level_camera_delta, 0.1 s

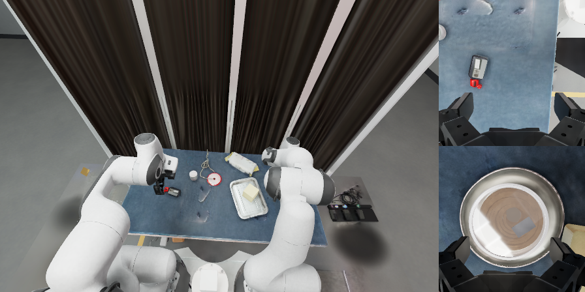R 398 1102 668, 1 100 -1, 75 -1 -66, 85. L -247 841 444, 1 100 -1, -5 -1 -100, 85. Camera 1161, 1 78 63, 100 -1 0

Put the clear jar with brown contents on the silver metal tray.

R506507509500500500500
